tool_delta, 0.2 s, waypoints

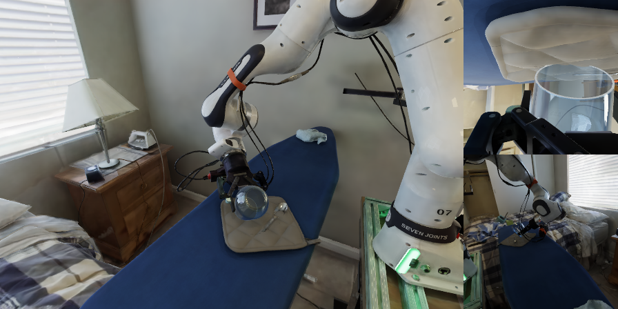R 40 404 500, 24 51 -83, 96 1 28, 81. Camera 435, -1 43 90, 100 2 0

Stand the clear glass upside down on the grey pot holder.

R531500502500504499460
